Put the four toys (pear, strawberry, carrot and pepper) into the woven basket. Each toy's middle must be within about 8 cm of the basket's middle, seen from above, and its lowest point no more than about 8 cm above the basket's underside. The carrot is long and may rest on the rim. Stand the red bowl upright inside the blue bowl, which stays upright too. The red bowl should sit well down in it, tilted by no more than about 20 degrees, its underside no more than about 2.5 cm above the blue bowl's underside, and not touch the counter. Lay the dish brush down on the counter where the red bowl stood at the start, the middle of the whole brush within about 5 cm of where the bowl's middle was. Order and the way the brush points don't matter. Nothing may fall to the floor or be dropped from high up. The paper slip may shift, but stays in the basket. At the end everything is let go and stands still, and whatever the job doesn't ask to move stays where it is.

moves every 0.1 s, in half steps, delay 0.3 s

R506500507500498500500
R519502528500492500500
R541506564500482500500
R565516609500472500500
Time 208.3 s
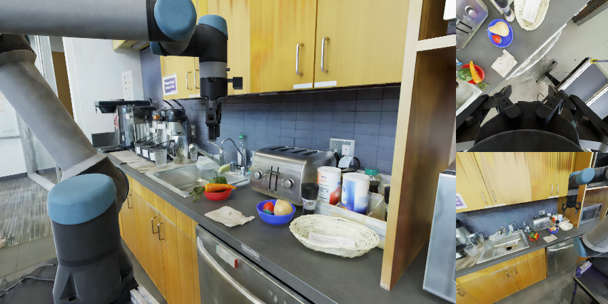C511 R490525415497600500493500400085

R581532662501460498500
R587554715501450498500
R567550682501458498500
R557572721501454498500
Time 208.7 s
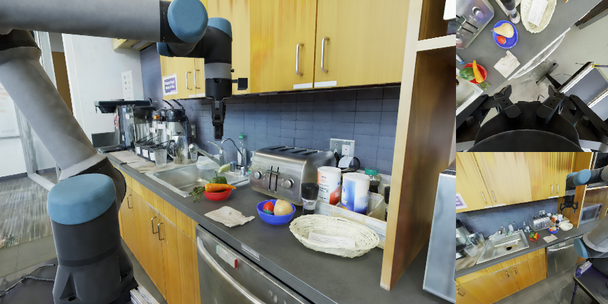C511 R495525422498600500499500400085

R535600758501448498500
R522586713500458500500
R500616749500452500500
R491592686500466500500
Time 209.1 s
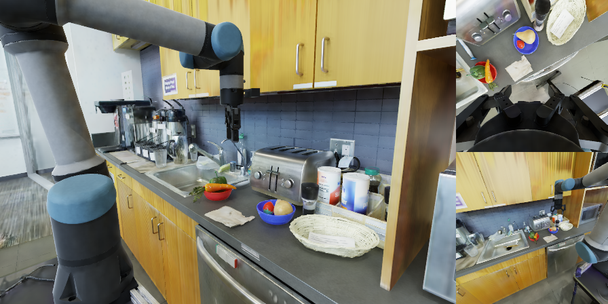C511 R504531445499600500518500402085

R468620721500460500500
R440646744501456498500
R444624699500464500500
R419642709500462500500
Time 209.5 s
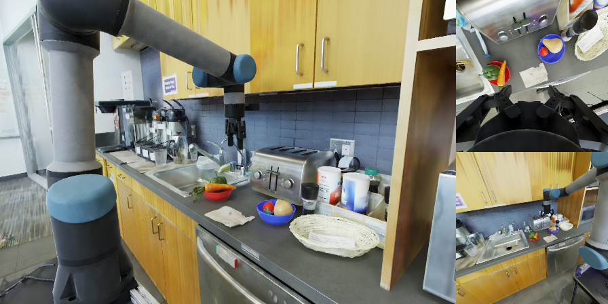C511 R506542472499600500536500407085

R404646697500462500500
R422618650498470499500
R419612634500474500500
R434588599500480500500
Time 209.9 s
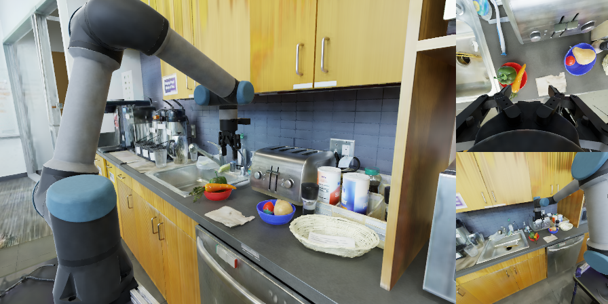C511 R500558498499600500550500414085

R452564568500486500500
R468542541500492500500
R482524521
R490514509
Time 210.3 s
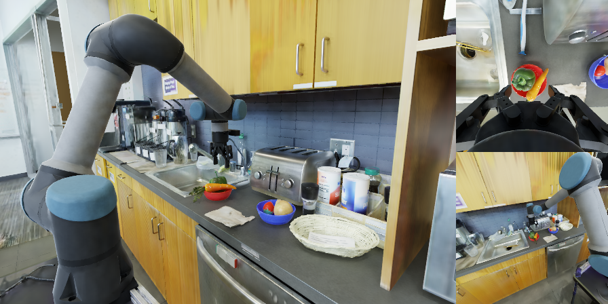C511 R491571515500600500560500420085

R494510504
R495508502
R496506501
R498504499
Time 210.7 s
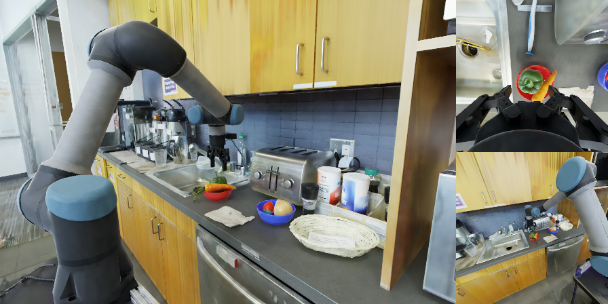C511 R488574519500600500562500421085

hold
hold
hold
hold
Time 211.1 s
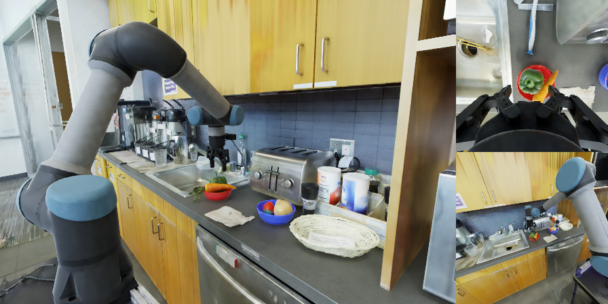C511 R488575519500600500562500422085

R501510498500492500500
R501520496500484500500
R499532496500476500500
R500538494500472500500
R500542494498472499500
R502544494498476499500
R502546494498482499500
R501546496500488500500
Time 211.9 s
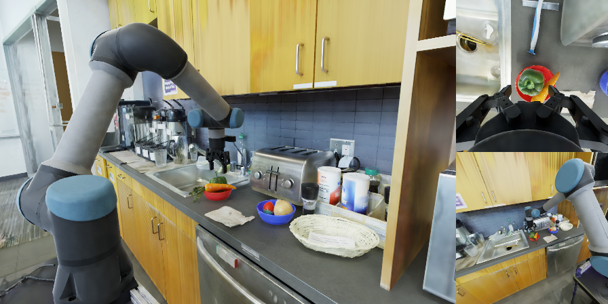C511 R487578519500600500568500427085

R501546496500494500500
R501546498
R501546498
R501544498
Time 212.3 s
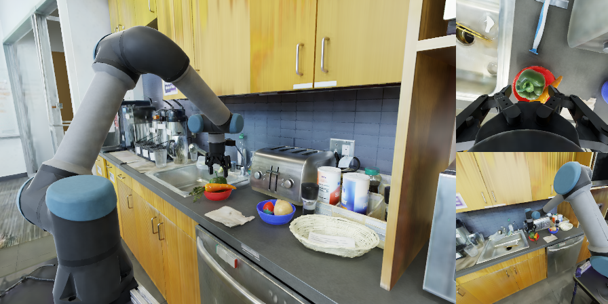C511 R487583519500600500574500433085

R501538498
R501532498
R501528498
R501524498
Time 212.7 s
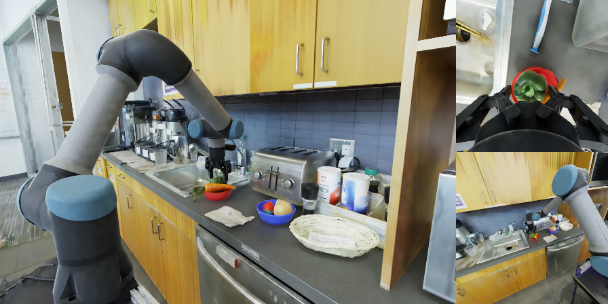C511 R487588519500600500575500434085

R501518498500500500460
R501512498500500500460
R501508498500500500460
R501504498
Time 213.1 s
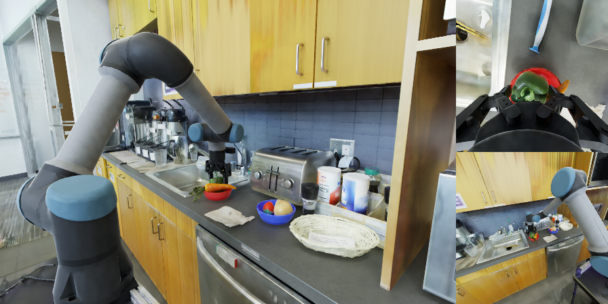C511 R487591519500600500575500434085

R499498496499500502460
R500498494499500502460
R500498494499500502460
R499498496
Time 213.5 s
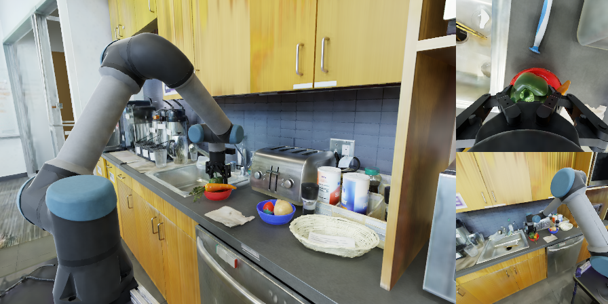C511 R488592519500600500575500434077

R499498496
R499498496
R499498496
R499486496
R499474496
R499462496
R501454496
R502448494
R501444492
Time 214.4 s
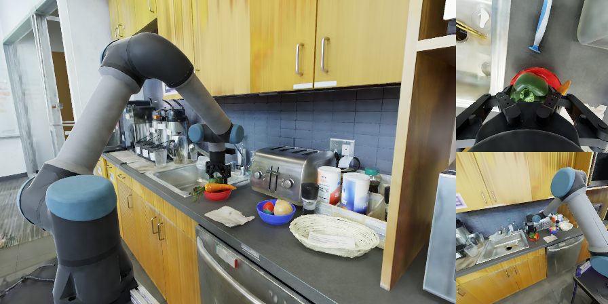C511 R487592518499600500575500434076

R500444489
R497444486
R496446482
R493448478
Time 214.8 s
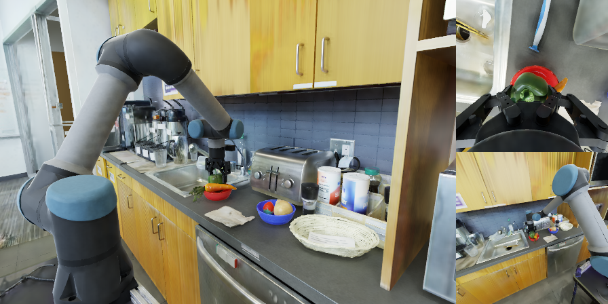C511 R487587518499600499575500434076

R493450474
R493452474
R491452471
R491452471
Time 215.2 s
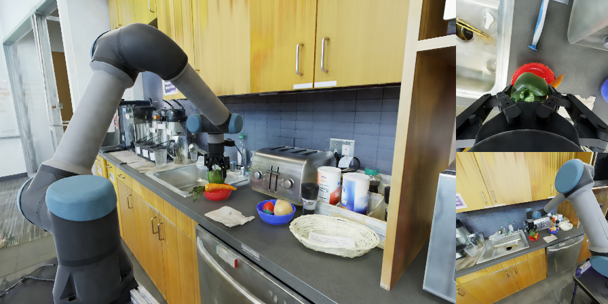C511 R486582516499600500575500434076

R494462476
R497472484
R500480489
R500486494
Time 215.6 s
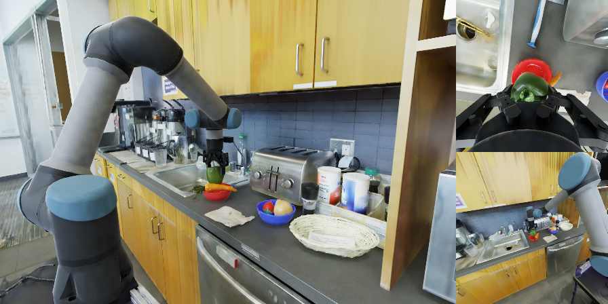C511 R485577513499600500575500434076

R501490496
R501492496
R501492496
R501494498
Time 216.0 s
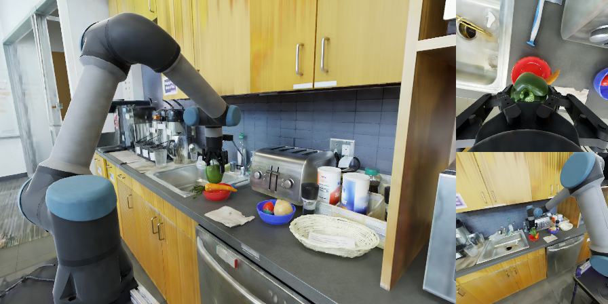C511 R485575512499600500575500434076

hold
hold
hold
hold
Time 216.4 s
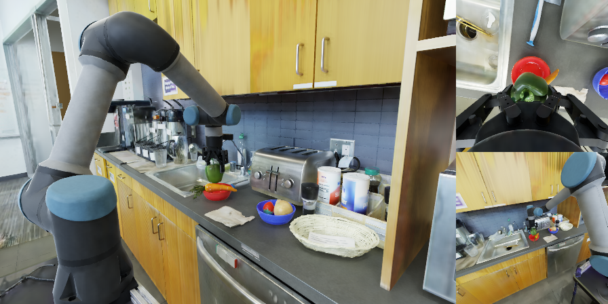C511 R485574511499600500575500434076

hold
R505502498
R516500491500496500490
R535498479500494500490
R556494463500490500490
R579488446500484500490
R601484426500480500490
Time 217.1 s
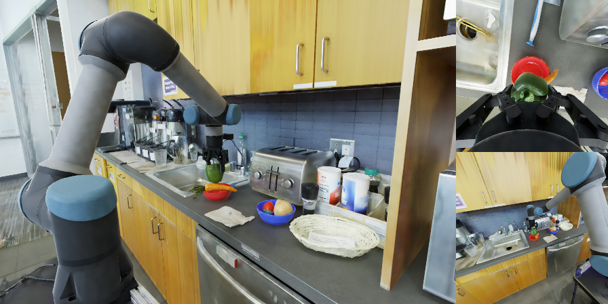C511 R485574511499600500575500434076

R621482408500476500490
R636478390500472500490
R647476371500470500490
R654476354500468500490
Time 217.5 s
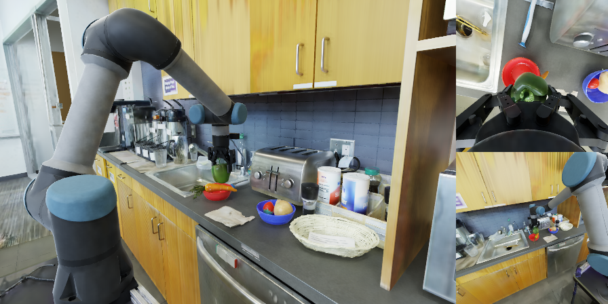C511 R494572505499600500579500438076

R657474338500464500490
R656474323500462500490
R651474308500460500490
R644474297500460500490
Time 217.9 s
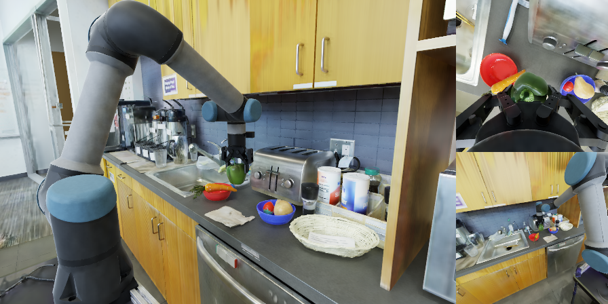C511 R511570491499600500586501448076

R633474289501460498490
R621474285501460498490
R608474282500460500490
R594476283500460500490
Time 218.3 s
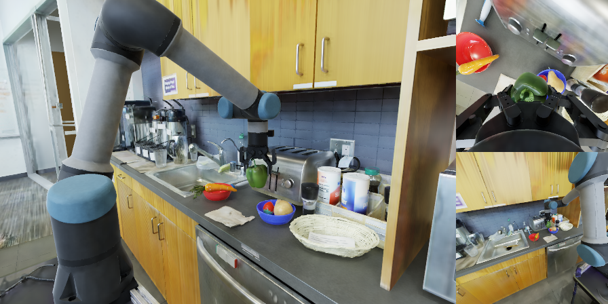C511 R530567469499600500593501463076

R580478288500460500490
R564480296500462500490
R552482306500464500490
R540484321500468500490
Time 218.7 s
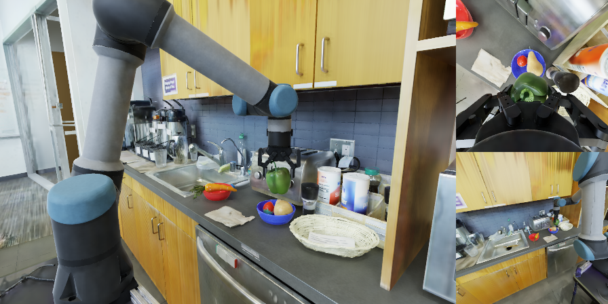C511 R544563443500600500598501479076

R529486338500472500490
R520488358500474500490
R514490380500478500490
R510492403500482500490
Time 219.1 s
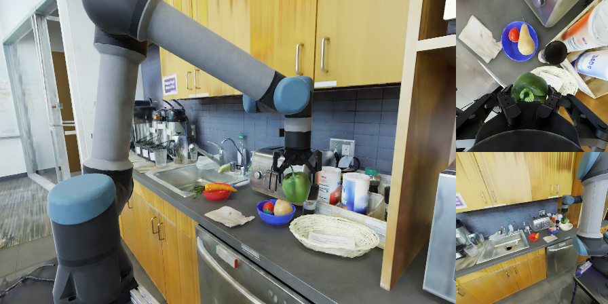C511 R551561420500600500600500494076

R506496432500488500490
R503498456500492500490
R501500475
R500500487
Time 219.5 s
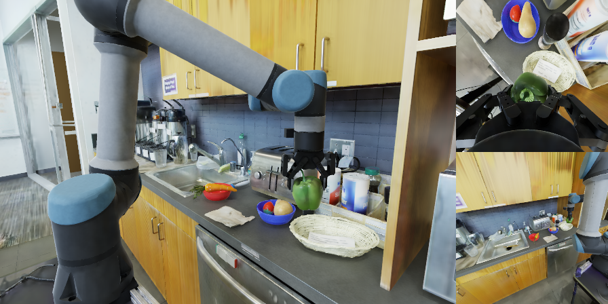C511 R553560404500600500600500503076

R500500494
hold
hold
hold
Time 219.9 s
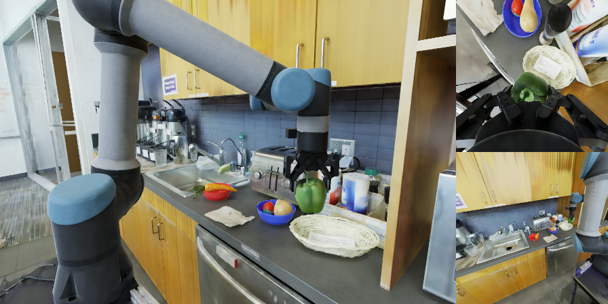C511 R553560400500600500600500506076

hold
R508508503
R518514504
R527522508
R535526509
R538530512
R540530513
R540532513
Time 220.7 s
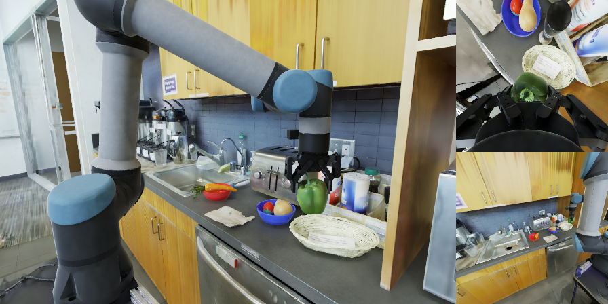C511 R554561400499600500600501506076

R542532513
R542532513
R542532513
R542532513
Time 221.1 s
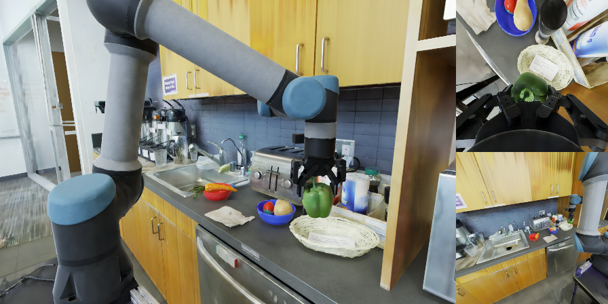C511 R559564401499600500600501506076

R542534513
R542534513
R541534515
R541534515
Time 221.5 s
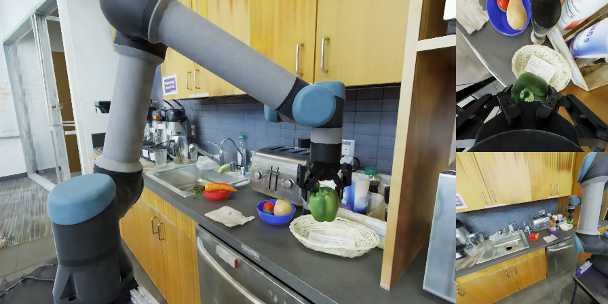C511 R563567402499600500600501506076

R541534515
R541532515
R542532513
R542534513
